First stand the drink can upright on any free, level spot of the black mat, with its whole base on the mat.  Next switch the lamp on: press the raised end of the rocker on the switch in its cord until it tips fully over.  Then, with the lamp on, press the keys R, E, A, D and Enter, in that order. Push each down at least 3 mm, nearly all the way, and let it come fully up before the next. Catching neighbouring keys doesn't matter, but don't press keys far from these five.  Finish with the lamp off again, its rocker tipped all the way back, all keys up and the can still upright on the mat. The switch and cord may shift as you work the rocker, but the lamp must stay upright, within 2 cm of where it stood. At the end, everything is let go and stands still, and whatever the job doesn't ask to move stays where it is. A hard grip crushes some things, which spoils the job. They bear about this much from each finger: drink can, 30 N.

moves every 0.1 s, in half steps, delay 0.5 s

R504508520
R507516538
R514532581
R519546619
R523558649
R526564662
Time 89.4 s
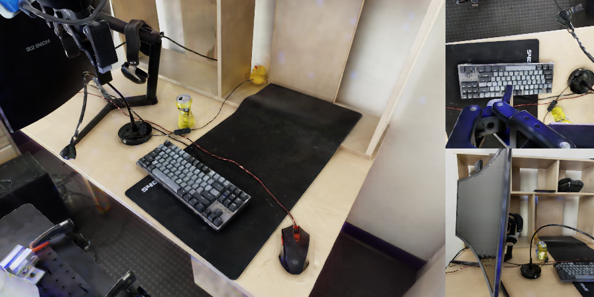C541 R444556359489598517427480565088e369498261

R531564670
R533562674
R533566674
R533568674
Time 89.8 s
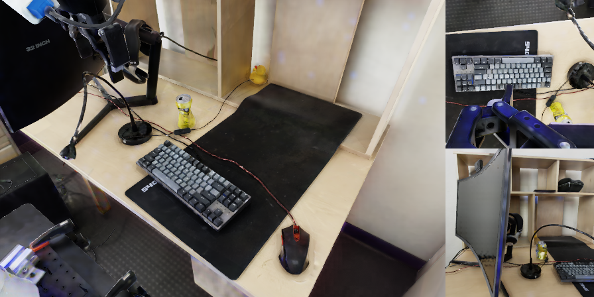C541 R446561369491598518426481565088e373495266

R531574672496506504500
R529578670494512502500
R527582668490522501500
R525586669488530499500
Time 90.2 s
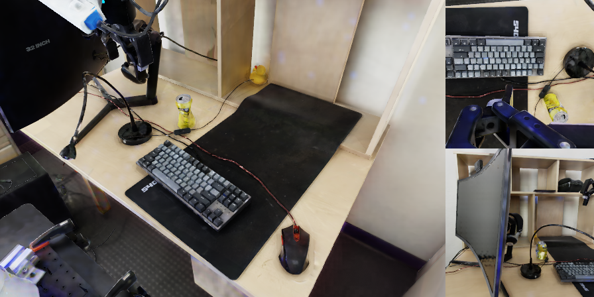C541 R450571392491598518426481565088e385487284

R525592665486534497500
R528598662484536495500
R528602658481538493500
R530606656481538493500
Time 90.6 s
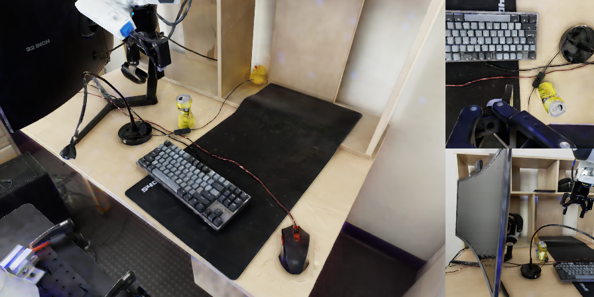C541 R454583414491598516428483567088e397486305

R527600644481536493500
R526594630481534493500
R524572600484528495500
R522552577486522495500
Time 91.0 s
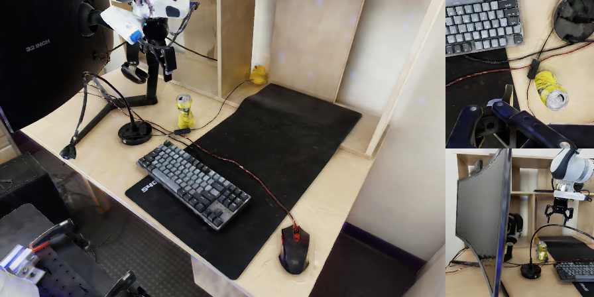C541 R455596436494599511440487579088e406492328

R520526547490514495500
R516506525492508495500
R513496511494504496500
R510492501494502496500
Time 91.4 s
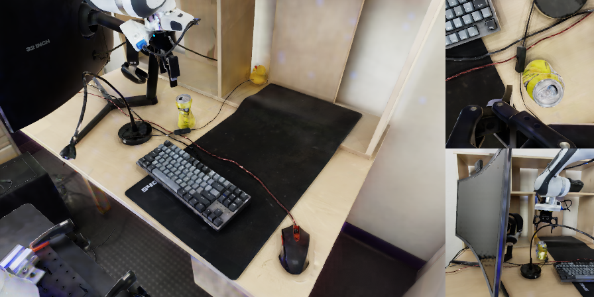C541 R457612455497600505455494589088e413504348

R508492497494502496500
R506496496494502498500
R504498498
hold
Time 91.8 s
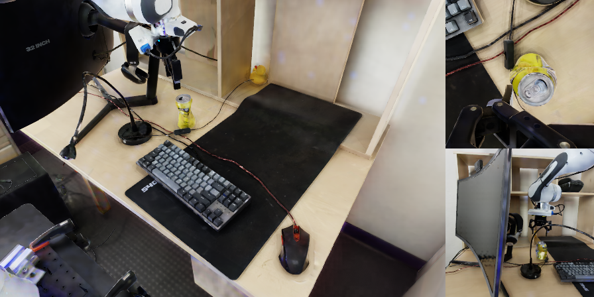C541 R458618463499600503461497592088e415513356

hold
hold
hold
hold
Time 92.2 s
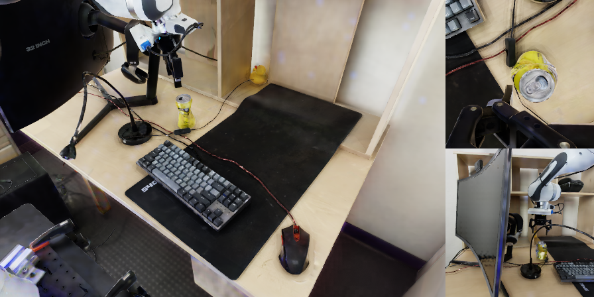C541 R459617463499600501462499593088e415513357

hold
hold
R508518499500496500500
R516538499500492500500
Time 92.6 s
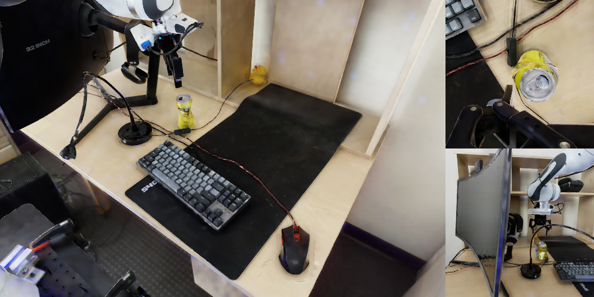C541 R460617463500600500462500593088e415514358

R526562498500486500500
R534580501502480500500
R533578506504484500500
R529572508506488500500
R519562513506492500500
R511554513506494500500
R507544514506494500500
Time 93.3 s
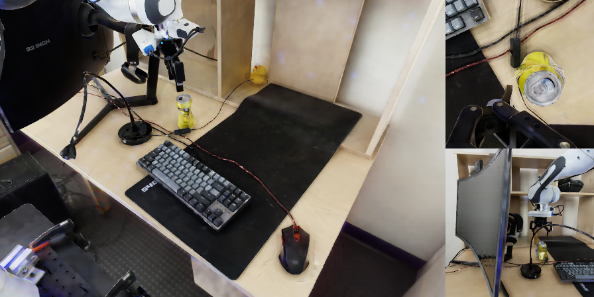C541 R461622462500600498460502592088e416516359

R505538514506494500500
R505532514506494500500
R505528512506496500500
R505520512506496500500
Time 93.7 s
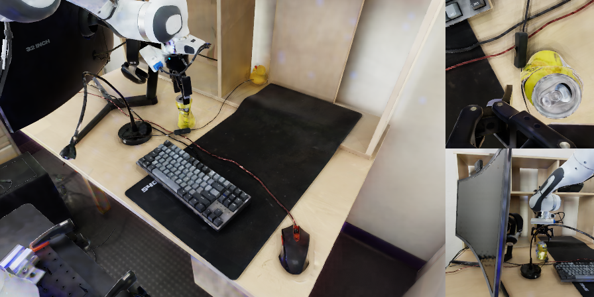C541 R464633461500600497457502590088e418521362

R505512512506496500500
R505506512506496500500
R505502512506496500500
R505502510506496502500
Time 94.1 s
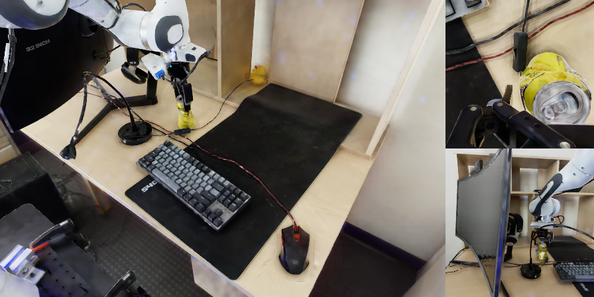C541 R464639461500600497456503590088e418524363

R503502510506496502500
R503504508506496502500
R500504504
hold
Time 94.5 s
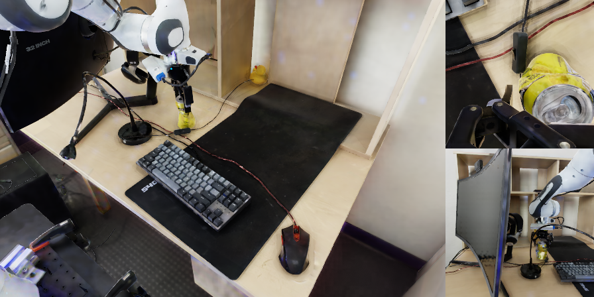C541 R465640461500600497456503590088e419525364

hold
R496500498
R496498496
R496498496
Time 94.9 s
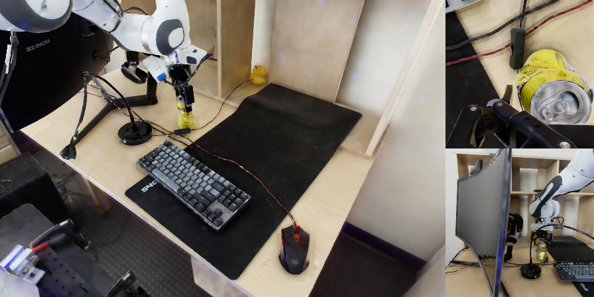C541 R465640463501600499455501589088e419525364

R496498496
R496498496
R496496498
R498496498
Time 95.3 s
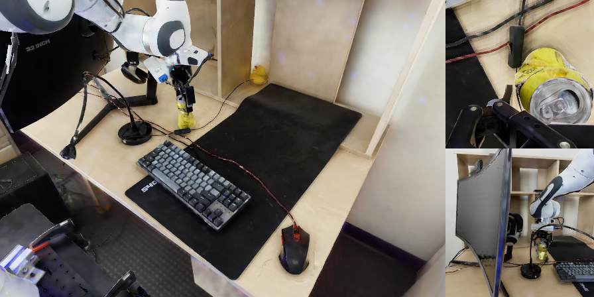C541 R465641463500600500454500589088e420525364

R498496498
R498496498
R498496498
R498496498
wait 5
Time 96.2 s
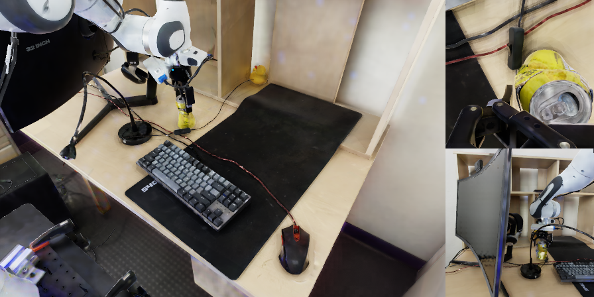C541 R465641463500600500455500589088e420525364

hold
R500500500500500500483
R500500500500500500483
R500500500500500500485
R502500500500500498495
hold
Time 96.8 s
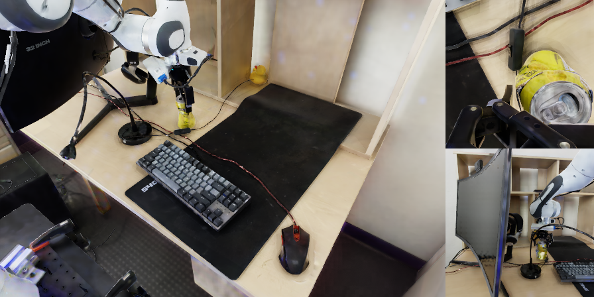C541 R465641463499600500455500589088e420524363

hold
hold
hold
hold
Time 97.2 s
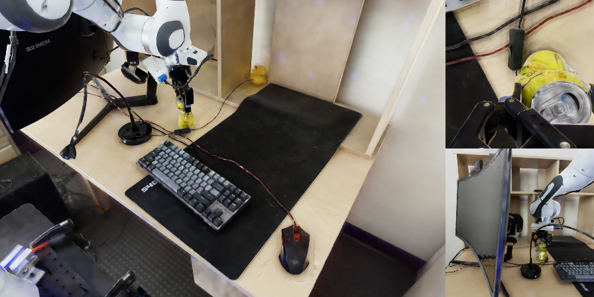C541 R465640463499600500455500589071e420524363

hold
hold
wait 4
R500482500
R500462500
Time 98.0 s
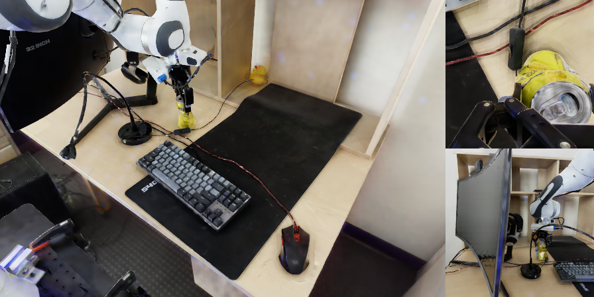C541 R465640463500600500454500589071e419524363

R506438498
R512420493
R539432479
R566450467
R595474459494498504500
R613492455494498504500
R621500459496498504500
R624504467498498506500
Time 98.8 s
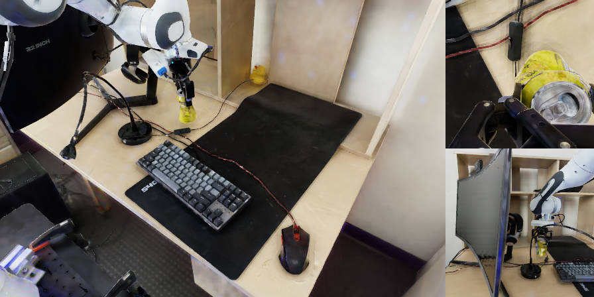C541 R467633464501600502455499589071e419522362

R618508473498498506500
R613510479498498506500
R589510489498498506500
R568510499498498506500
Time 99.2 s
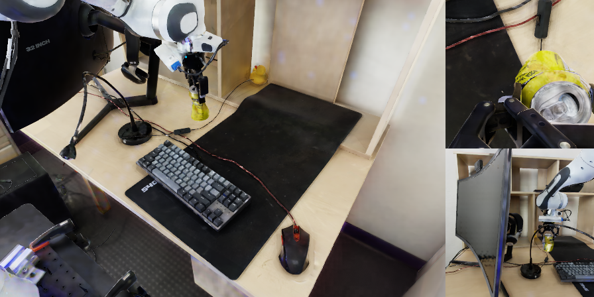C541 R481628457502600501455500589071e423520359

R537510509501498508500
R515508515501498508500
R503506516501498508500
R499504514500498506500
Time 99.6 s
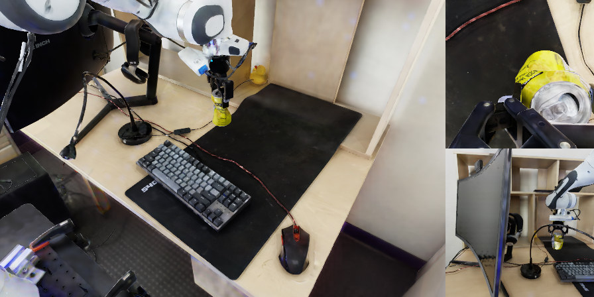C541 R499628449503600500456501590071e429523357

R499504514500498506500
R499504512500498506500
R501502514
R505498512
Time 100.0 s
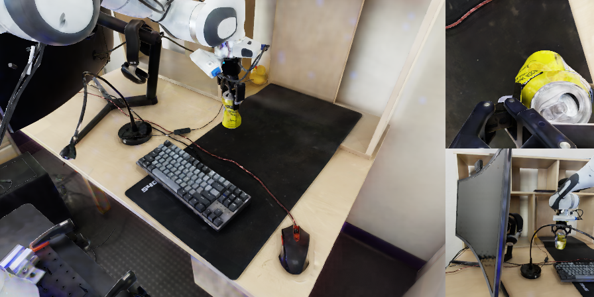C541 R506629448503600500455501590071e433526357

R505496510
R504494506
R502496502
hold
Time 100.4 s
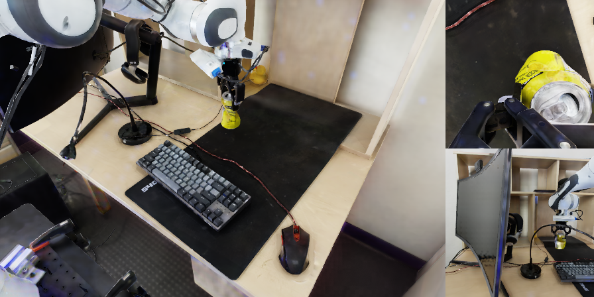C541 R505629448501600499455501589071e433527358

hold
hold
hold
hold
